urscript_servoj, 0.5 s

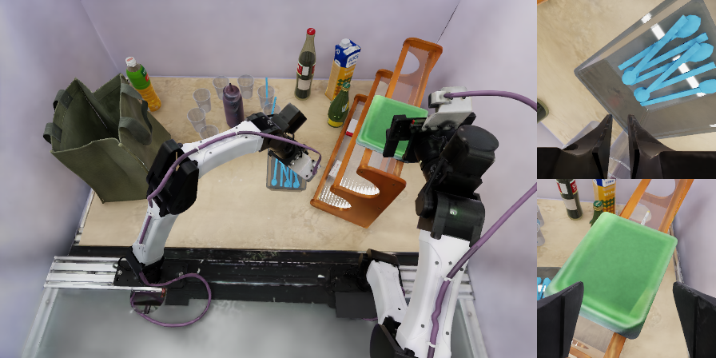R joints -15 43 68 -38 -13 -8, 254 -336 369, 97 -3 -24, 0 -100 9, 90. L joints -48 126 108 -46 8 83, 365 -84 93, 19 -41 -89, -69 59 -42, 15. Camera -144 -34 890, 46 1 -89, 2 -100 0
servoj([-0.2545, 0.7496, 1.1881, -0.6675, -0.2204, -0.1432]) # right
rq_move(0) # right
servoj([-0.8323, 2.1970, 1.8913, -0.8023, 0.1317, 1.4497]) # left
rq_move(212) # left

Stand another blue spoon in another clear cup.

servoj([-0.9119, 2.2864, 2.0157, -1.0630, 0.0174, 1.7617]) # left
rq_move(214) # left
